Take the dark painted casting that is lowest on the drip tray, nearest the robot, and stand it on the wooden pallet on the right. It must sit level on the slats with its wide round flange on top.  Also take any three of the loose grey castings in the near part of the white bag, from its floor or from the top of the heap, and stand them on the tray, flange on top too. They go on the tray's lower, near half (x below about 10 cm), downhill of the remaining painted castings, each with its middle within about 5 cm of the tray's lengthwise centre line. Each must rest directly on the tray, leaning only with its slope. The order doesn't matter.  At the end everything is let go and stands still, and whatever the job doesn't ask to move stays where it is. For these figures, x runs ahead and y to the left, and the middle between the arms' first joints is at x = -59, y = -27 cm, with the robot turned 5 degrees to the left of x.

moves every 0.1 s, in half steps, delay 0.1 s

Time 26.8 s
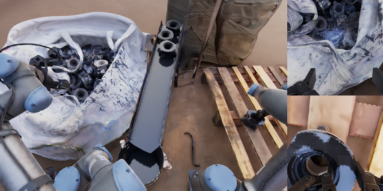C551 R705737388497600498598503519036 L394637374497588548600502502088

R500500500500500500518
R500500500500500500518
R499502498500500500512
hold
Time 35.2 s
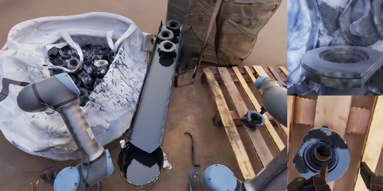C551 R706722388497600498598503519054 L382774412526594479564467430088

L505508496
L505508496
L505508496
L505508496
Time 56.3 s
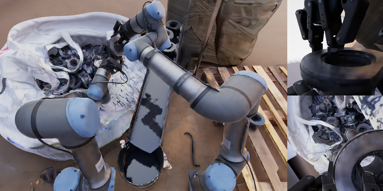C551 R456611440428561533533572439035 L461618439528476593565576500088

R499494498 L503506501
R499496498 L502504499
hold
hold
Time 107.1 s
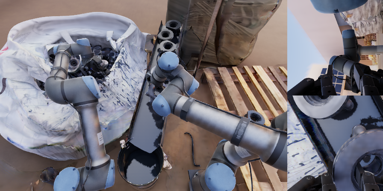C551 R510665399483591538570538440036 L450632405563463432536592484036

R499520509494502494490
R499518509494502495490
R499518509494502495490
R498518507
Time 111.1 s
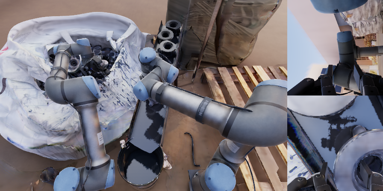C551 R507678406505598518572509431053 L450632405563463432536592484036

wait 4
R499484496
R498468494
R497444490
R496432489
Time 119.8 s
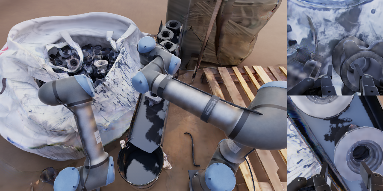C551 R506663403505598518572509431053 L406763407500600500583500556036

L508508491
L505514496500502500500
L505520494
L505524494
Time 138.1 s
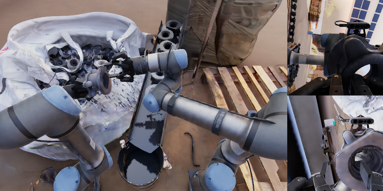C551 R457606370402518502518597484053 L448627368598479501479404518011

R488502495
R487502498
R482502497
R489500497
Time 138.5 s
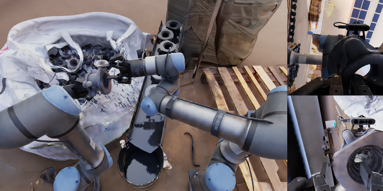C551 R455606369402518503517597485053 L448627368598479501479404518011

R489498499
R489500499
R485500500
R487500500
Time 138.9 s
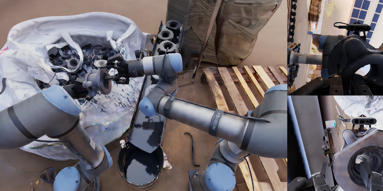C551 R453607369402518503517597485053 L448627368598479501479404518011

R488500502
R490500501
R490498501
R491498499
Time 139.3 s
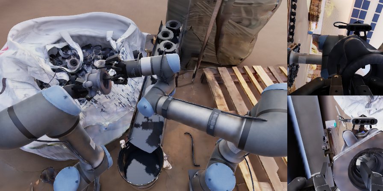C551 R451607369402518503517597485053 L448627368598479501479404518011

R491498499
R494500500
R494500500
R494498500
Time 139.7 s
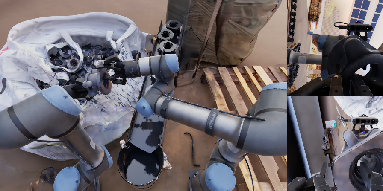C551 R450607369402518503517597485053 L448627368598479501479404518011

R494498500
R494498500
R494500500
R494498500
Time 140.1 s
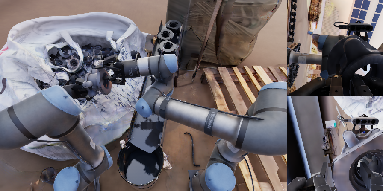C551 R449607369402518503517597485053 L448627368598479501479404518011

R494498500
R494498500
R494498500
R496498499
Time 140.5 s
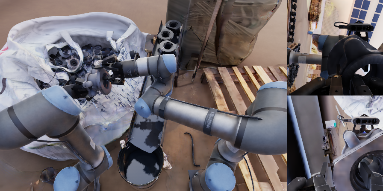C551 R448608369402518503517597485053 L448627368598479501479404518011

hold
hold
hold
hold
R498498501500500500460
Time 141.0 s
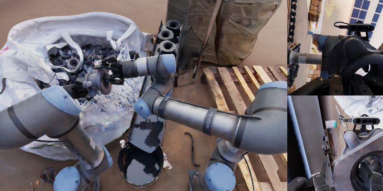C551 R448607369402517503517597485053 L448627368598479501479404518011

R498500501500500500460
R500500500500500500460
R500502500500500500464
R500500500500500500465
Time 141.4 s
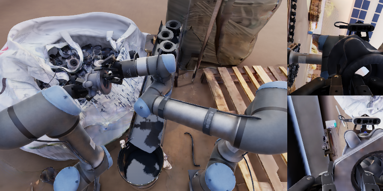C551 R447607369402517503517597485035 L448627368598479501479404518011

R500500500500500500465
hold
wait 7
L500500500501500502540
L500500500501500502540
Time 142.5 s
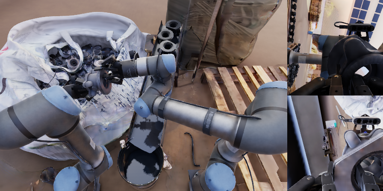C551 R447607369402517503517597485035 L448627368598479501479404518011

L500500500500500500540
R502492499 L500500500500498500540
R502490499 L500500500500498500540
R502490499 L500500500501500502539
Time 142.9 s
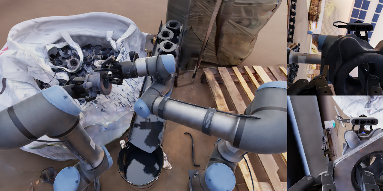C551 R447609370402518503518597484035 L448627368598479501479404518062

R501490497 L502502499500500500525
R502492499 L500502500500500500512
R502494499
R502494499
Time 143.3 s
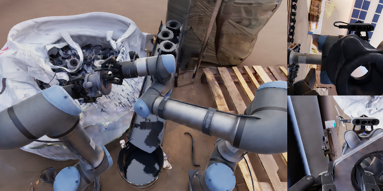C551 R447608369402518503517597485035 L448627367598479501479404518088

R502496499
hold
hold
hold
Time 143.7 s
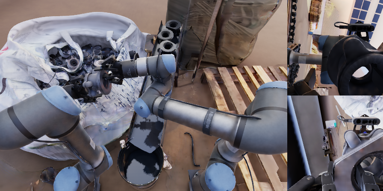C551 R447607369402517503517597485035 L448627367598479501479404518088

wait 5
L466506500
L403522497
L376530492
L419522494
L476506497
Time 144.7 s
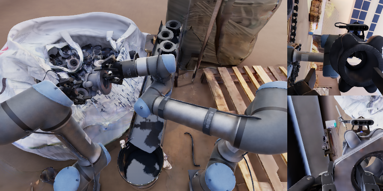C551 R447607369402517503517597485035 L433631367598479501479404518088

hold
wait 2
R502506499499502498490
R508520498500504492490
R519544492498508482490
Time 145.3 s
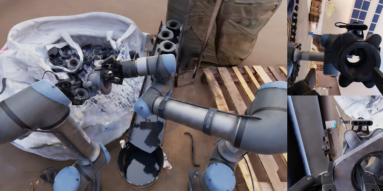C551 R448608370402519505518597485035 L431631367598479501479404518088

R531570484497512471490
R550594478499514463490
R568616475500516454490
R588634473502514447490
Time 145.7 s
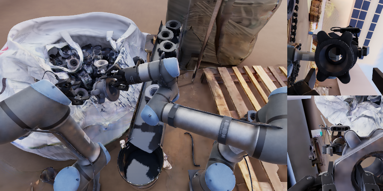C551 R456624367409540512537591481035 L431631367598479501479404518088

R605644467506512444490
R624652468509510441490
R634650467511506442490
R638642472512504444490
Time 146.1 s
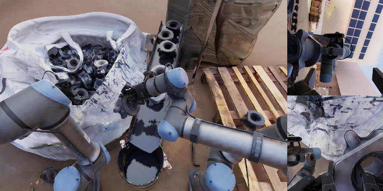C551 R478650361431569521566572481035 L431631367598479501479404518088

R631626476513500448490
R616604481511500455490
R590578487510498465490
R558550490506498477490
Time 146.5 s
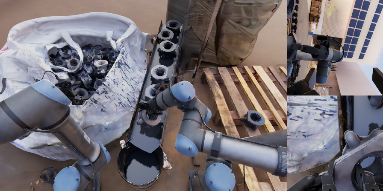C551 R498668358451583526583554485035 L431631367598479501479404518088

R526524496503498489490
R506510498
R500506500
R500506500
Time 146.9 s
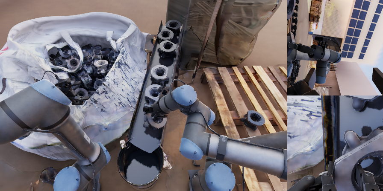C551 R503672357457586528587548487035 L431631367598479501479404518088

R500506500
R500506500
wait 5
R496506501499502496490
R493512504497502490490
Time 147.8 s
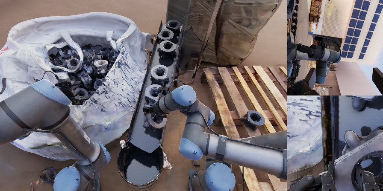C551 R503673357457586527587547487035 L431631367598479501479404518088

R490518507498504486490
R490516507498502486490
R490516507498504486490
R493510504496502489490
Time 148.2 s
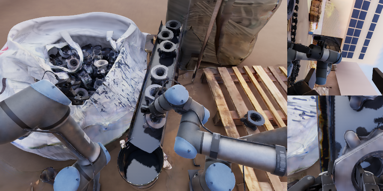C551 R501676358465590527590540485035 L431631367598479501479404518088

R491510505498502488490
R491512505498502488490
R490516507498504486490
R492514507496504489490
